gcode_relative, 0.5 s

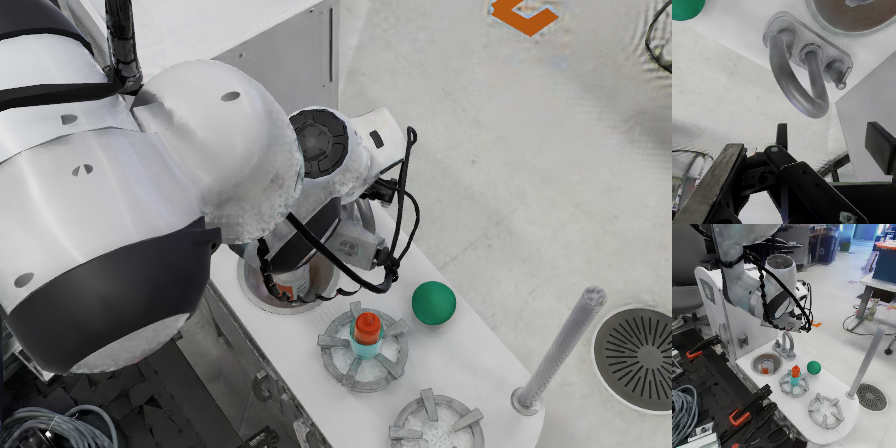R 643 138 221, 34 31 -89, -61 79 4, 62. Camera 290 -349 1124, 29 43 -86, 83 -56 0

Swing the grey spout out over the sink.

G91 G1 X7.4 Y-15.6 Z-54.7 A-5.1 B-2.2 C8.5 S61.9
